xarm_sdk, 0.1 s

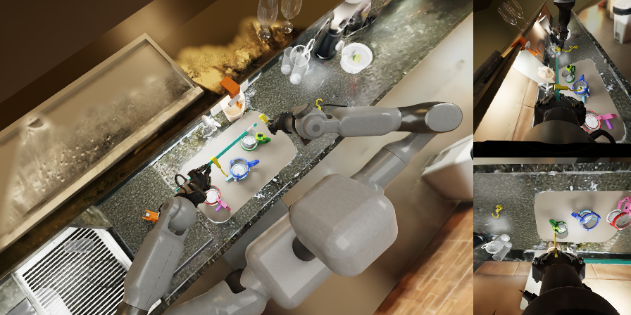R 410 -242 268, 51 1 -86, -9 99 -5, 12. L 408 53 288, 43 -62 -65, -87 -7 -50, 12. Camera 132 133 1272, 23 -18 -96, -62 -79 0
right.set_servo_cartesian([410.3, -241.7, 268.4, -176.8, 30.8, -173.2])
right.set_gripper_position(110)
left.set_servo_cartesian([407.9, 52.5, 287.9, -142.8, -34.7, -108.9])
left.set_gripper_position(113)

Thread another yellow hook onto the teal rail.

right.set_servo_cartesian([409.1, -234.5, 269.5, -180.1, 30.0, -175.4])
right.set_gripper_position(0)
left.set_servo_cartesian([408.0, 52.7, 288.0, -142.9, -34.8, -108.9])
left.set_gripper_position(0)
